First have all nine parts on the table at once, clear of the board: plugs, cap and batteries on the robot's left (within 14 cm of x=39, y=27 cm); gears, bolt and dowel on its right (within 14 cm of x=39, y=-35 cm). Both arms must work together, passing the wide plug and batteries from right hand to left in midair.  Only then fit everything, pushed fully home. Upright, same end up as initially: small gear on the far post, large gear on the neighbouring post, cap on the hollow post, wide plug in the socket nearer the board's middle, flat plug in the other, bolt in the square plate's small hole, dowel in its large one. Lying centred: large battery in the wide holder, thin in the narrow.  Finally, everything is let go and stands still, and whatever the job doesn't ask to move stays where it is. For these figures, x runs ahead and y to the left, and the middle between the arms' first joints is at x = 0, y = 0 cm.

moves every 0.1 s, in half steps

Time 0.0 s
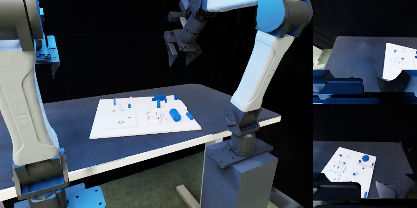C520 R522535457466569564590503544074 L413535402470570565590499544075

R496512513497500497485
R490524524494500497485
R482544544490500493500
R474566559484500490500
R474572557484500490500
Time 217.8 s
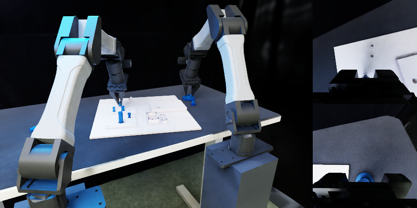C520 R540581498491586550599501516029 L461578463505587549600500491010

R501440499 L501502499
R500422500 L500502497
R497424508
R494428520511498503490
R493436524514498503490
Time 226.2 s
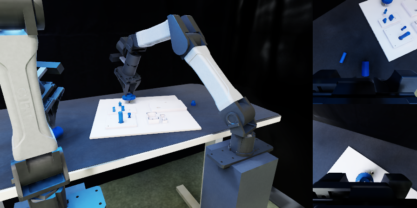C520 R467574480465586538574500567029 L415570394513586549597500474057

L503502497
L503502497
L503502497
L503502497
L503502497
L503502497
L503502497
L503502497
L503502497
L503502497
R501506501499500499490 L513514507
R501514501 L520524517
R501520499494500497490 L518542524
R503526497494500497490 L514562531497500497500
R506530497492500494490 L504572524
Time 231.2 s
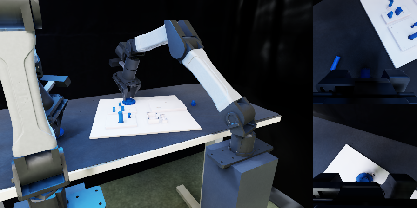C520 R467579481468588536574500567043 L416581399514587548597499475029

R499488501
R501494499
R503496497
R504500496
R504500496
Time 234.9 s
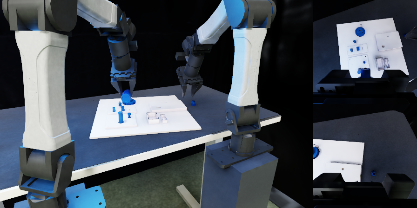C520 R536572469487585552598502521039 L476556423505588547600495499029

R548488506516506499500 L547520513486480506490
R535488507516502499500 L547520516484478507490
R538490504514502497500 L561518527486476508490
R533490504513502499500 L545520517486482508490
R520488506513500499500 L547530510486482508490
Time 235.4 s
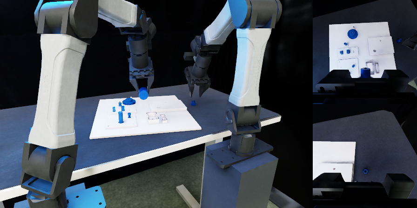C520 R543572469490584554599502516039 L490556428504589546600493505029

R507488504511496500500 L541536510484480510490
R504488504511496500500 L547540518487480510490
R504488504510496499500 L534538511487484510490
R506490503510496499500 L514550497490488510490
R504490504510496499500 L494556494493490510490
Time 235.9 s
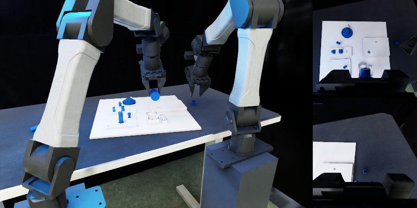C520 R544571469489582556598501517039 L499559431501590544599493512029

R504494504507498499500 L489564497494492508490
R501498504 L489564500496492507490
L492546508500494506490
L496536513501494504490
L496534513500494506490
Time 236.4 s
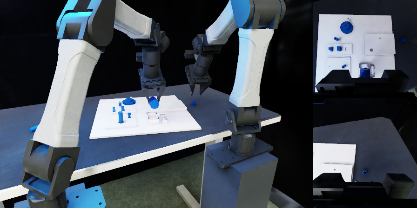C520 R544570470489580559598500518039 L498566430500591542599494513029

R500502497 L494538508497494508490
R501502499 L492542506494494508490
L489550503493494510490
L489550503491496511490
L490550501491496511490
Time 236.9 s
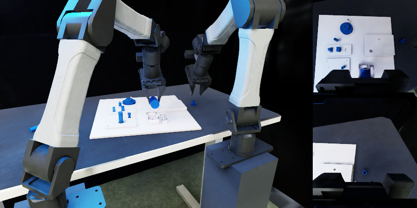C520 R544570470489580559598500518039 L498566431500590543599494513029

L489548500491496511490
L489544503493496510490
L489542503493496510490
L490542501493496510490
L492536500494496508490
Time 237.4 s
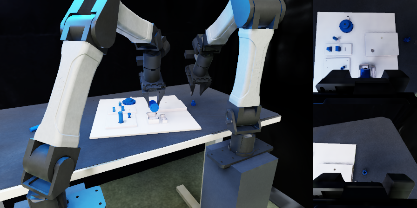C520 R544570470489580559598500518039 L497570431497591540599497514029

L493520501497496506490
L496504501
hold
hold
hold
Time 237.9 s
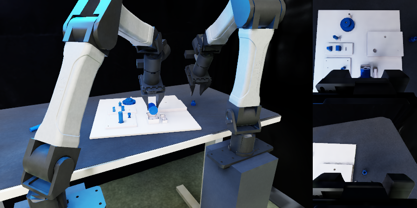C520 R544570470489580559598500518039 L497572431495592540599499516029

hold
R499514507 L501506499497500500490
R499528516 L500514497
R496544527 L500522497493500501490
R494554540 L500528494492502503490
R493550544 L501524496493502501490
R493540547507500501500 L500512497
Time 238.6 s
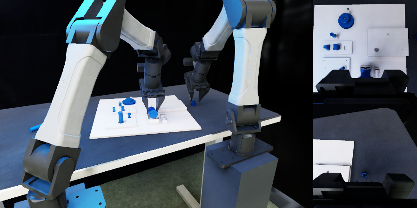C520 R544579472490583555598500518039 L496576430493593537599501516029

R494520540508500503500
R494506534510500501500
R496496527510500501500 L501498504501500499490
R494496525508500503500 L503496511504500499490
R494498523507500501500 L501496518507500499490
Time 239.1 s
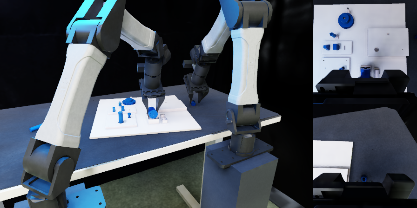C520 R543581474490582556598500518039 L496576431493593537599501516029

R494498520507500501500 L501494524510498499490
R496498518 L500500514514500500490
R496496513 L500504506518500501490
R497496508 L499508501521500501490
R497496506 L497500500523500503490
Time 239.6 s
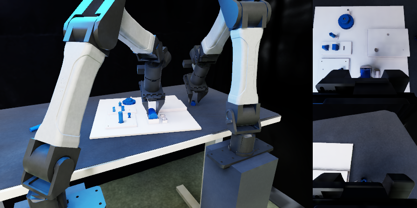C520 R543581476489581558598500518039 L496578431493591542599500516029

R499496504 L497500500516500501490
L497502497510500501490
L499506493507500501490
L497510492
L497512492
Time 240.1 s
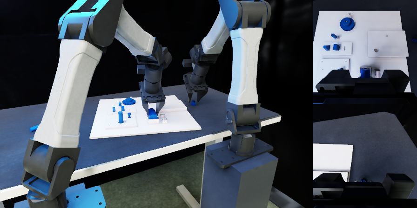C520 R543581477489581558598500518039 L496578430493587549599500516029

L499512490500502503490
L499508493
L500504497501502501490
L501504496
L501504496
L500504497
L500504497
L501504496
L500504497
L500504497
L500504497
R499502499499500499461 L500498497
R499502499499500499461 L501492499501500499490
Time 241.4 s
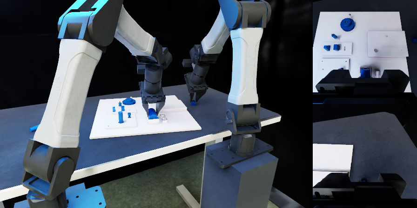C520 R543581477489580558598500518018 L496578430492587549599500516029

R499502499499500499476 L503488500503500497490
R499502496497500500488 L503482503
R499502496497500500489 L503482503
R499502496499500501489 L503482503503500497514
R500502494 L503482503503500497512
R501502496 L503482503503500497512
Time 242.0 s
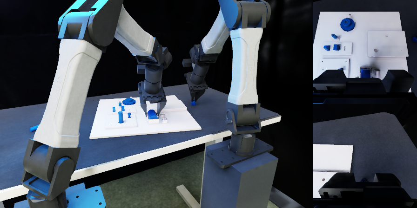C520 R543581477489580558598500518012 L496578430492587549599500516041

R501504496 L503482503
R501502496 L501482501
R500502497 L503482503
R500502497 L501484501
R500502497 L501484501
R500502497 L501484501
R500502497 L501486501
R500502497 L503490500
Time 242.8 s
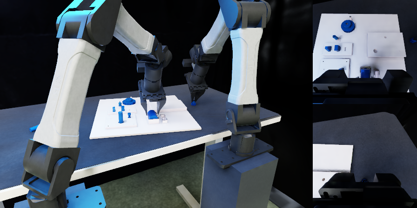C520 R543581477489581558598500518012 L497577431493586550599499516040

R500502497 L503496500
R500502497
R500502497
R500502497
L500504497
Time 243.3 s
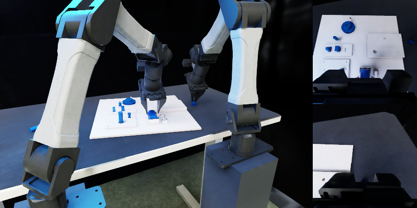C520 R543581477489581558598500518012 L497576431493586551599498516040

R500502497 L500504497
R500502497 L499504499
L499504499
R500502497
R500502497
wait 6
R501478499 L500480494
R500456497 L503458489
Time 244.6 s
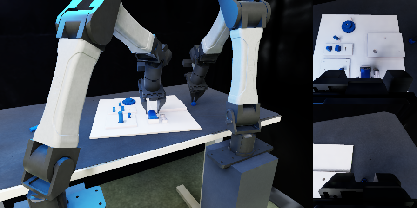C520 R543581477489581558598501518012 L496576430493586550599499516040

R492420500499498499490 L494416483
R480382506501496499490 L492380480504502499500
R448386524508490500490 L462398479504510499500
R422410530513484501490 L435434477503516500500
R405450521508482500490 L412482474497522503500
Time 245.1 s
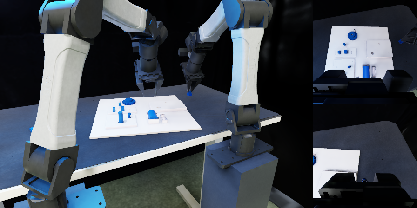C520 R536568478485581557597501523012 L492558429497584554599495513040

R434474513501488499490 L422520476492518508500
R436482521501490499490 L428532482493522507500
R432486528503490497490 L435522489499526504500
R417482532506486497490 L426510489503530500500
R426480528506488497490 L439498498507524499500
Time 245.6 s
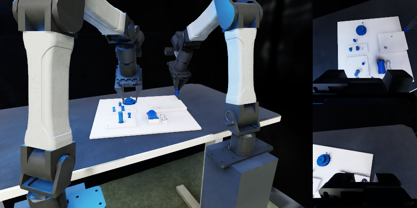C520 R521568479479582553594503533012 L475561423499588548600499505040

R428478530506488497490 L436496504508524500500
R429480531506490497490 L436502501508528500500
R419480535506488497490 L426510494506532503500
R431484527506490497490 L438510494504526501500
R429484525506488497490 L438506497506526503500
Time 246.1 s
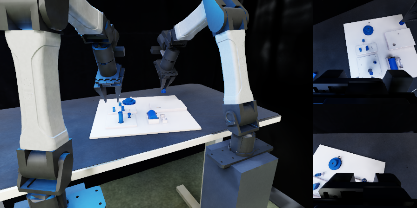C520 R507567482473582551591503542012 L460561422504587548600498495040

R428484527506488497490 L438506497507530501500
R414484532507486496490 L426508491507532501500
R426484525507488496490 L438508494506526503500
R426484523506488497490 L438508494506526503500
R426486523504488496490 L436510493506530503500
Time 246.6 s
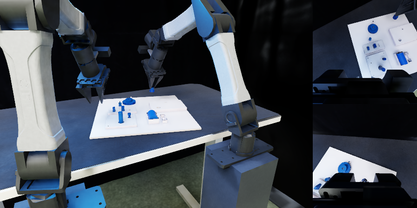C520 R493566485469582549587503550012 L447561421510587549599498483040

R417486530506486497490 L428510487504532501500
R431490521506486497490 L436512487503526503500
R429490514504484496490 L438514483500526503500
R425490515504484496490 L439516479497530503500
R412488522506482494490 L429518477497532503500
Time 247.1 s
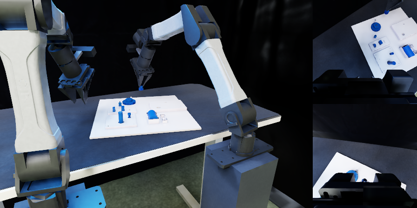C520 R480565489465581547583503556012 L432561420515585550596499472040

R429492514506484494490 L439518482497526503500
R448506504506486494490 L438518489497526503500
R466520503506488497490 L436522490496530501500
R466526511507488499490 L425526490494532500500
R469522514508490500490 L436526487493524499500
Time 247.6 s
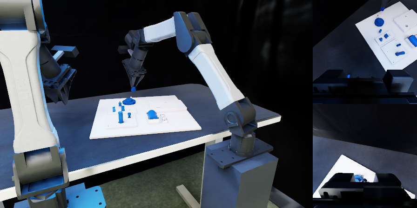C520 R472568490464581545580503560012 L416561417519585549592501462040

R470524516508490500490 L439526484493526499500
R470520513508492500490 L441526483493528499500
R472522511508492500490 L434526484493530499500
R473522510507492499490 L442528484493524499500
R476518510507492499490 L452536483493524499500
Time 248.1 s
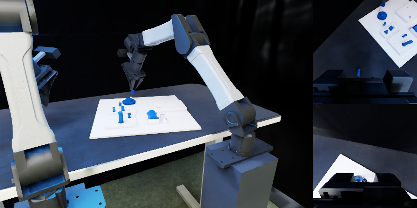C520 R471571490464582545580502560012 L402561415523586546588502453040

R477514508507492499490 L466542486494524497500
R479508510508492500490 L469546489493522496500
R476504510508492500490 L470544490494518497500
R476504510508492500490 L479544493496512496500
R480504508507494501490 L489542497497510497500
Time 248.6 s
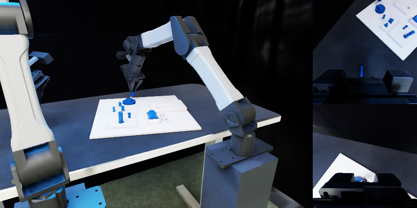C520 R470574490464582544578501562012 L397565414527586543584501445040

R484496510507496501490 L494542500497508497500
R491486511506498503490 L494546500496506496500
R496484513506500503490 L494552500496504496500
R499488510 L493554499496504496500
R501494504 L493550499
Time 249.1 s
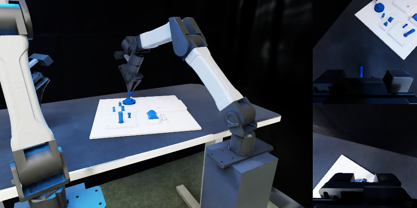C520 R468573491462580545577501564012 L397566414528586542583501444040

R504498501 L493548499
R504500501 L494546497
R504500501 L496546499
L497546497
L494546497
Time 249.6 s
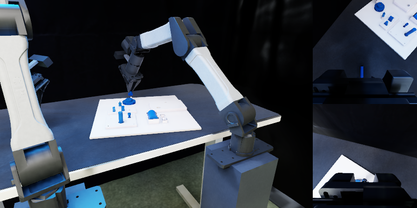C520 R468573491462580546577501564012 L396568414529586542582500443040

L496540496
L496522499
L497504503
L499494504
L500494503
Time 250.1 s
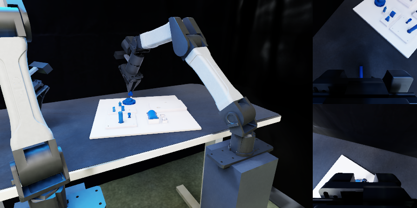C520 R468573491462580546577501564012 L396573413530586541582499442040

L501496501
L501496501
L501496501
L501496501
L501496501
L501496501
L501496501
L500496500
L500496500
hold
L500496500
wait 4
R501508499499500499490 L486506500501496501500
R503516497497500497490 L470516501501494501500
R503524497496500496490 L479534513
R503532494493500496490 L489550525
R507542490493500496490 L494562528
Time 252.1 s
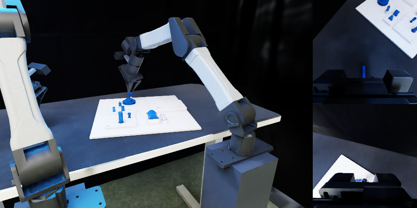C520 R468574491462581545577501564012 L393575415528586543583501444040

R513548487493500493490 L496570521
R514554483492500492490 L501560513
R516560482492500492490 L504546504494498497500
R517562480490500493490 L504534501
R517556480490500493490 L504528499
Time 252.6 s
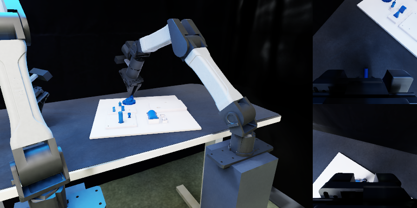C520 R469578490463582545577500564012 L392579417528586544583501444040

R516548482490500493490 L504528499
R514544480489500491490 L504528499
R511536483490500493490 L506526497
R511532486492500494490 L504518496
R509526489493500496490 L501510496
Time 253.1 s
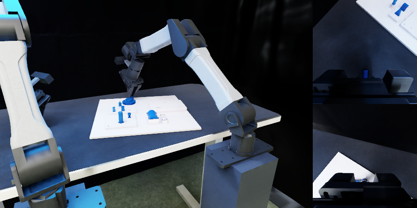C520 R469579490463582545577500564012 L393583417529586542583499445040

R506522492494500497490 L497502497
R504516493497500497490 L497500497
R503514494499500499490
R503514494
R504514496
R504514496
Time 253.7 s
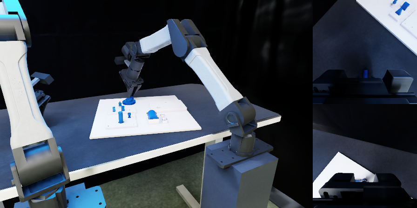C520 R469579490463582545577500564012 L393583417529586542583499445040

R503514494
R503514494
R503514494
R504514496
R504512496
R504510496
R503510494
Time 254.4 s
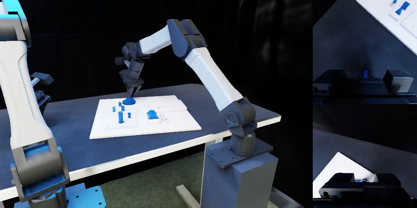C520 R469579490463581545577500564012 L393583417528586542583499445040

R501504496 L500500500500500500460
R501498499500500500490 L500500500500500500460
R500492500 L500500500500500500474
R500486500 L500500500500500500489
R500488500501500501514 L500500500500500500489
